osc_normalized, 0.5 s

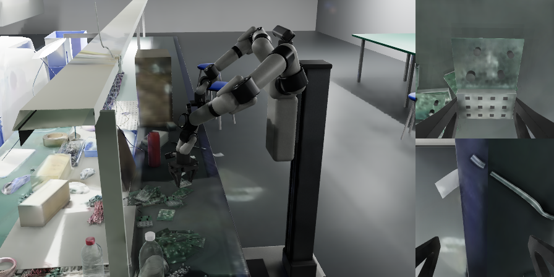R 301 -371 142, -1 2 -100, 100 1 -1, 89. L 418 177 51, -1 -1 -100, -86 -50 1, 54. Camera 492 1795 828, -10 -93 -34, -99 11 0

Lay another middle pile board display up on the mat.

[0.000, 0.000, 0.000, 0.000, 0.000, 0.000, -0.99, -0.003, -0.145, 0.137, -0.002, -0.001, -0.002, -0.05]
